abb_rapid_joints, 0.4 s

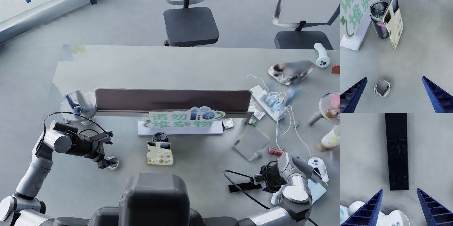R joints -39 -76 62 -49 66 -61 -37, 291 -540 43, -3 21 -98, 99 15 0, 63. L joints -26 57 -6 -104 92 82 133, 375 188 226, 13 -65 -75, -95 -30 10, 102. Camera -23 -46 1301, 49 -2 -87, 0 -100 2
T_ROB_R: MoveAbsJ [-39.5,-75.6,62.1,-48.8,65.6,-61.4,-36.7], vmax, fine, tool0;
T_ROB_R: g_MoveTo 62.9;
T_ROB_L: MoveAbsJ [-25.6,57.4,-5.9,-103.8,92.1,81.8,133.2], vmax, fine, tool0;
T_ROB_L: g_MoveTo 101.7;

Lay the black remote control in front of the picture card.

T_ROB_R: MoveAbsJ [-39.2,-71.3,62.4,-44.4,66.0,-60.0,-38.2], vmax, fine, tool0;
T_ROB_R: g_MoveTo 61.7;
T_ROB_L: g_MoveTo 103.0;
